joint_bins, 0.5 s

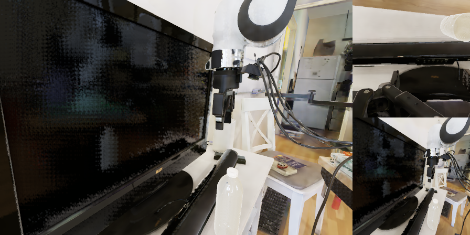R joints 18 9 -27 -139 6 144 5, 77 476 272, -1 -5 -100, -96 29 0, 88. Camera -453 505 410, 95 22 -22, 23 -97 4

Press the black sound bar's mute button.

128 128 128 128 128 128 128 254
